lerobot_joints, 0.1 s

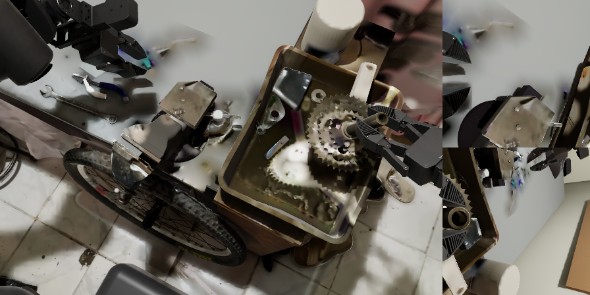R joints -92 -64 98 -81 -71 4 51, 581 -226 958, 34 84 -41, 93 -37 1, 29. L joints -59 56 -47 -111 17 72 -58, 529 248 864, 32 -35 -88, -85 -51 -11, 30. Camera 233 -100 1569, 28 13 -95, 46 -89 1
{"right_j1.pos": -92.2, "right_j2.pos": -64.1, "right_j3.pos": 98.4, "right_j4.pos": -81.4, "right_j5.pos": -70.8, "right_j6.pos": 4.2, "right_j7.pos": 50.8, "right_grip.pos": 31, "left_j1.pos": -58.8, "left_j2.pos": 55.5, "left_j3.pos": -46.7, "left_j4.pos": -111.5, "left_j5.pos": 16.5, "left_j6.pos": 72.4, "left_j7.pos": -57.8, "left_grip.pos": 32}

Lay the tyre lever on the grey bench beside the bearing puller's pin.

{"right_j1.pos": -92.2, "right_j2.pos": -64.1, "right_j3.pos": 98.4, "right_j4.pos": -81.4, "right_j5.pos": -70.8, "right_j6.pos": 4.2, "right_j7.pos": 50.8, "right_grip.pos": 0, "left_j1.pos": -58.9, "left_j2.pos": 49.4, "left_j3.pos": -43.8, "left_j4.pos": -116.2, "left_j5.pos": 17.7, "left_j6.pos": 85.2, "left_j7.pos": -52.3, "left_grip.pos": 33}
